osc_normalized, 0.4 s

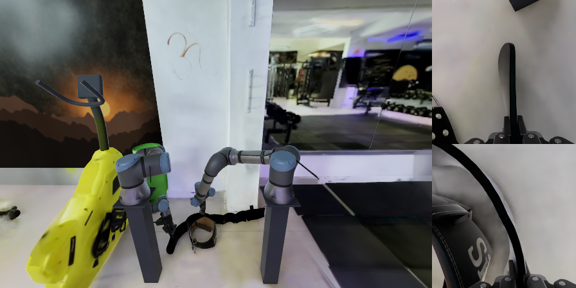R 461 80 86, -9 -12 -99, 98 -17 -7, 9. L 236 317 85, -39 -27 -88, 22 90 -37, 10. Camera -740 -78 1212, 94 2 -34, 2 -100 -2

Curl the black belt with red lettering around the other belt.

[0.000, 0.000, 0.000, 0.000, 0.000, 0.000, 1.00, -0.055, -0.083, 0.002, -0.002, -0.005, 0.220, 1.00]
